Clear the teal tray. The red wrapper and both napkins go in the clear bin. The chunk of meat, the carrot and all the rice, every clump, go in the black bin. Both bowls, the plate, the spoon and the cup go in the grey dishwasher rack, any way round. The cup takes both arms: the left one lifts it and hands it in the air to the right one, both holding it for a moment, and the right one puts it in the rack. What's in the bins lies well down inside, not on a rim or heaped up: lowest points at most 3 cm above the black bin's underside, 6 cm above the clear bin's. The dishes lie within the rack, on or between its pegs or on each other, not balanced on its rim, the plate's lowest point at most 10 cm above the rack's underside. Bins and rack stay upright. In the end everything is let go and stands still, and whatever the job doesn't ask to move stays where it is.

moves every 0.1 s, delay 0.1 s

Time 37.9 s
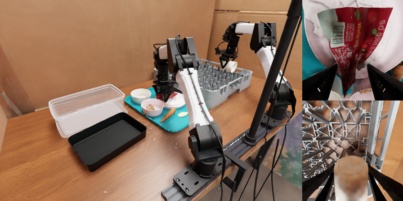C529 R631593528502599511580491560065 L513610451503600500552498415069

R500503500 L503502503
R500503500 L503501503
R500502500 L502501503
R500503500 L502501503
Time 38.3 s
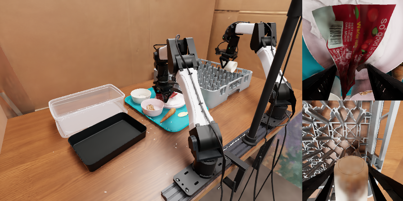C529 R631593528502599511580491560065 L513611450503600500552498415069

R500503500 L503501502
R500502500 L502501501
R501502500
R500502500
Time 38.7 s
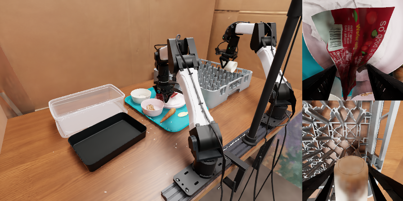C529 R631593528502599511580491560065 L513611451503600500551499414069

R500502500
R500502500
R500502500
R500502500
R501502500499500500529 L500499500500499500460
R500502500499500500529 L500499500501499500460
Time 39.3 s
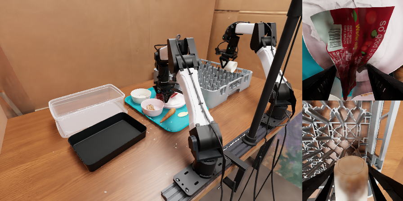C529 R631593528502599511579491560067 L514611451503600500551499414058

R500502500500499500523 L500499500501499500460
R499498500 L500499500500499500462
R498495499 L500497500500499500462
R498493499 L500497500500500500462
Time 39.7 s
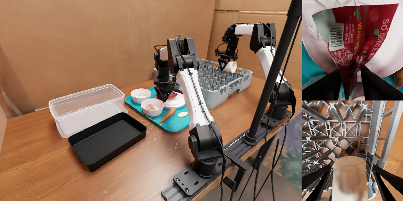C529 R631596528503599511579491560092 L514612451503600500551499414038

R498480500502500501500 L499488501
R499468500504500501500 L499478501
R499452505510500502500 L499463503502500500490
R499444506513500502500 L498451508505500501490
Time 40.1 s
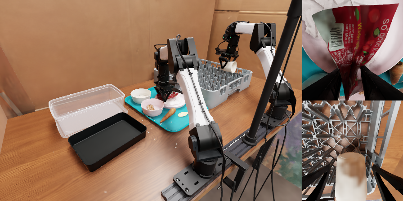C529 R631592527503599511579491561092 L514609449503600497551496414038

R499440504515500502500 L498451509506500501490
R499436505517500502500 L498455509507500501490
R499448502514500502500 L499468508506499501490
R499462502510500502500 L499478507505499500490
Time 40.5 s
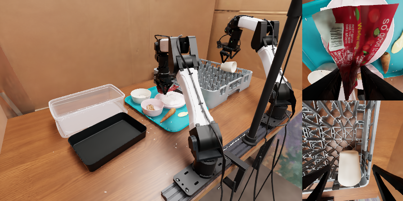C529 R631581528503598519579486560092 L513598450503600499551497414038

R500475501507500502500 L499483505504499500490
R500481501505500501500 L500486504504500500490
R500481500505500501500 L500488504504500500490
R500481500505500501500 L500488503503499500490
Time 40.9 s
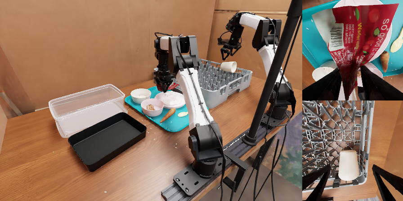C529 R631578529502597522579485559092 L513596451503600500551498414038

R500482500505500501500 L500489503503500500490
R500484500504500501500 L500489504503500500490
R500490501 L500491502
R499497501 L500493502
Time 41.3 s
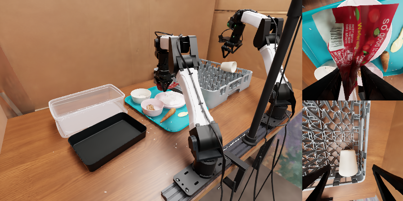C529 R631573529502596526579482559092 L513595451502600501551500414038

R499502499 L501495500
R499503499 L501496500
R499503499 L501497500
R499503500
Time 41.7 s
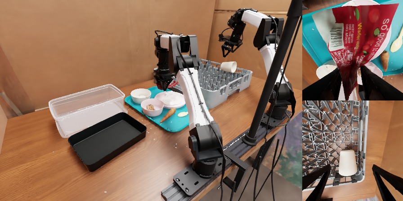C529 R631572529502596527579482558092 L513594452502600502551501414038

R500503500
R500503501
R500503501
R500503501
R500503501
R500503501 L485491494502499501490
R500503500 L470482489504498501490
R500503500 L461477486505498502490
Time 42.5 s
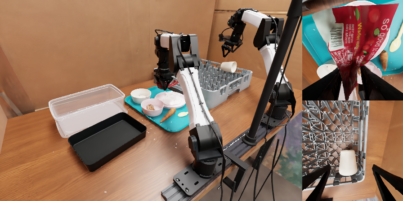C529 R631572529501596527579483559092 L513592451502600503551501414038

R500503500 L454478486505498502490
R500503500 L456484486504499503490
R500503500 L472495490
R500503500 L472496489502502502490
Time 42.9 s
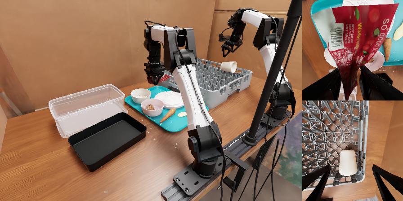C529 R631572529501596527579482559092 L499583447500599510555509417038

R500503500 L467496488503502502490
R500503500 L458494485503501503490
R500503500 L467497488502500502490
R500503500 L468501489502501503490
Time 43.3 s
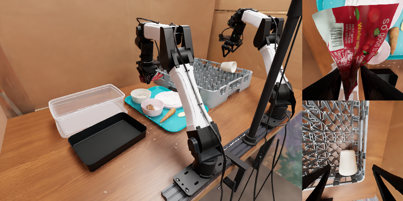C529 R631572529501596527579483559092 L489580443498599514556513419038

R500503500 L466504489503501503490
R500503500 L460505485503501504490
R500503500 L468504486502500503490
R500503500 L468504485501500503490
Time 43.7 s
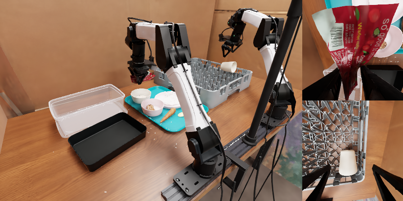C529 R631572529501596527579483559092 L478579440494598519557520420038

R500503500 L466505486502501504490
R500503500 L459506485503500505490
R500502500 L468506485501500503490
L469506485500500503490
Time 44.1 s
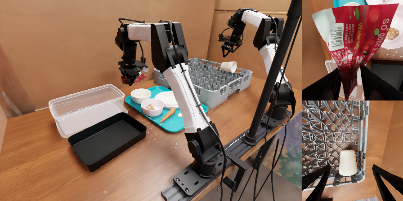C529 R631572529501596527579483559092 L467578437489597524558526423038

L467506487501501504490
L459506485502500506490
L468507486501500504490
L469508484500500503490
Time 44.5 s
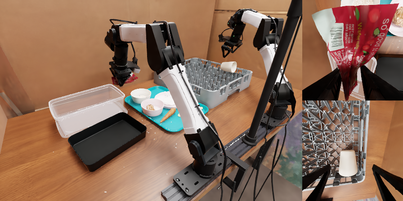C529 R631573529501596526579483559092 L456578433483595527558532425038

L466507486500500504490
L459506484501500505490
L466507488500500504490
L464509490500500504490
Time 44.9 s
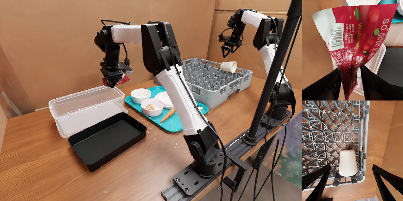C529 R631573529501596526579483559092 L447576428478593529559536427038

L461514492500500504490
L454520489499500504490
L459539489496499500490
L467552492494500498490
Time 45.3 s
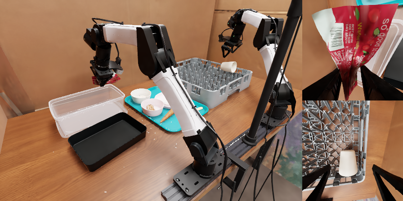C529 R631573529501596526579483559092 L436574425472591531558542430038

L476557496494501496490
L484559498494501495490
L487555499494501495490
L490551499495501495490
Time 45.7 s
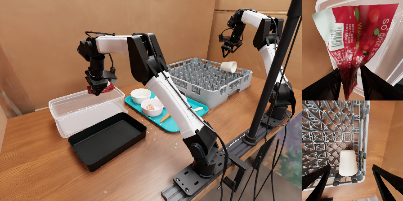C529 R631573529501597526579483559092 L430586424474593527559537428038

L492548499495501496490
L492537498496501497490
L494535497496501497490
L494535497496501496490
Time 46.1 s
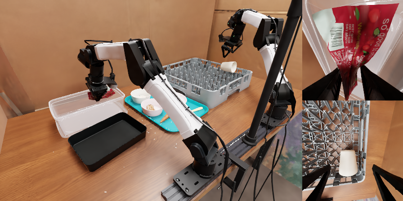C529 R631573529501597526579483559092 L429593425477594525560534427038

L494536496496500496490
L494536496496500496490
L495534496496500496490
L495533496496500497490
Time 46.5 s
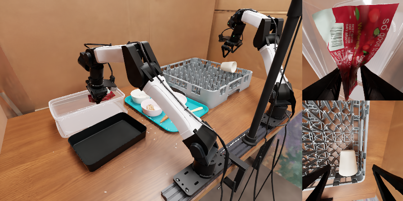C529 R631573529501596526579483559092 L429597425478595524560532427038

L495533495496500497490
L496533495496500497490
L495531495496500497490
L496529495496500497490
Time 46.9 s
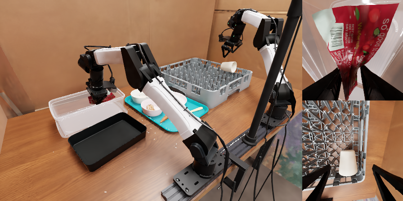C529 R631573529501596526579483559092 L429599425479595523560531427038

L495527495497500497490
L495525495497500498490
L496524495497500498490
L496524495497500498490
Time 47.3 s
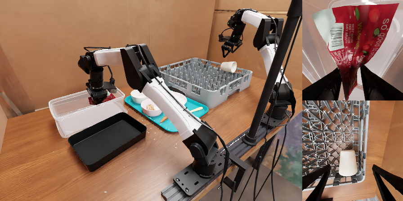C529 R631573529501596526579483559092 L428601425480595523560531426038

L496521495497500498490
L497514496
L497504499
L498498501
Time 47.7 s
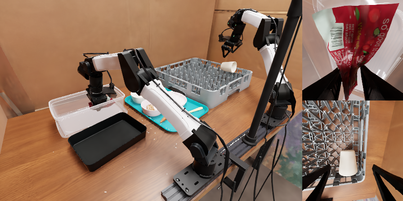C529 R631573529501596526579483559092 L428607424483596520561527426038

L498497501
hold
hold
L501502499
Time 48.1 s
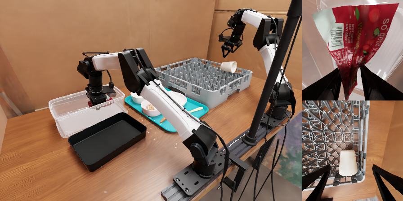C529 R631573529501596526579483559092 L427606424481596521561528426038

L501502499
L501502499
L501502499
L501502499
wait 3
L501501499500500500514
L501501500500500500512
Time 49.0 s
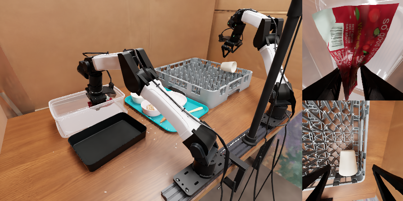C529 R631573529501596526579483559092 L427606424481596521561528426039

L502501499500500499510
hold
hold
hold
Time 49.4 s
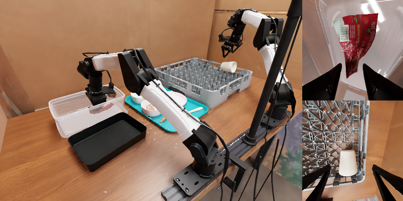C529 R631573529501596526579483559092 L427606424481596520561528426049

L502481499502500502500
L502461499504500505500
L501436500507500508500
L498409503511500512500
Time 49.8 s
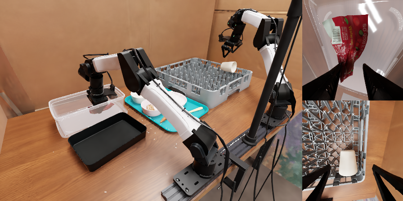C529 R631573529501596526579483559092 L429607422483597519562525425049

L498421504510500511500
L513433507509495506500
L528446510509489500500
L539460514509484495500
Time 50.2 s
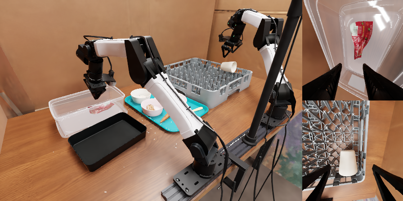C529 R631573529501596526579483559092 L429587423475593526560536429049

L546467521510482494500
L538474518509484495500
L536480516509482493500
L536481516509480492500
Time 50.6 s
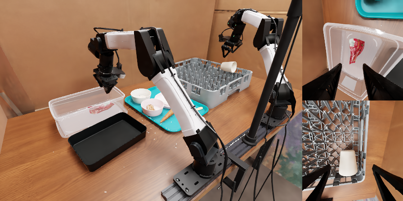C529 R631573529501596526579483559092 L442583427478594527572534440049

L530480514508483494500
L535478517508482494500
L539478517508480492500
L533479513507483494500
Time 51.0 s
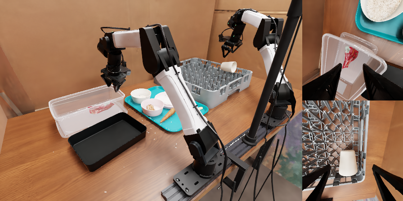C529 R631573529501596526579483559092 L451584431481594527583530453049

L535480514507482493505
L538480514507480492505
L531480512506483493500
L534479514506481493500
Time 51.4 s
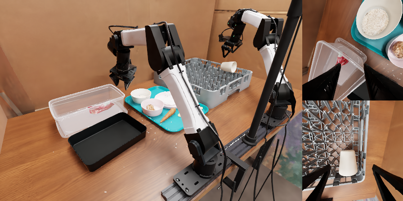C529 R631573529501596526579483559092 L462584436485595527592524468053

L537479515507479492500
L529478513507483494500
L533478514506482493500
L537479514506479492500
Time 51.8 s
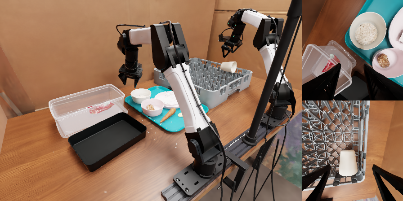C529 R631573529501596526579483559092 L471584439488596525597517484053

L530478514506483494500
L534477517506481494500
L536477518506479493500
L527477517507482495500
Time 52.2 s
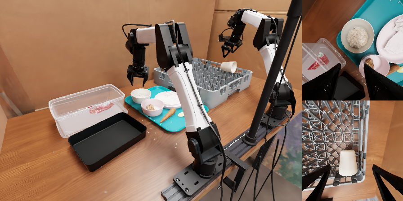C529 R631573529501596526579483559092 L481584442491597522600509500053

L530479519506481494500
L534482519504478492500
L527484518504482494500
L532495520503482493500
